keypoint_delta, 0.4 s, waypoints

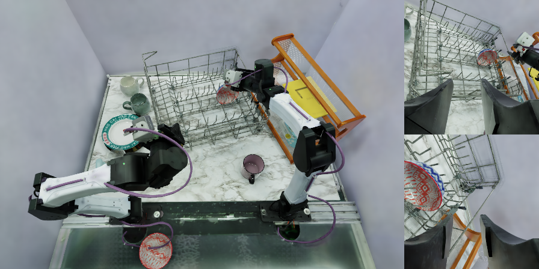R 171 717 698, -50 43 75, 20 -79 58, 39. L -96 589 360, -5 8 100, 86 -51 8, 39. Camera 956, 1 87 50, 100 -1 0

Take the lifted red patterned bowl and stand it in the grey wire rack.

R501497497501504498502496503 L500500500504498500496502500
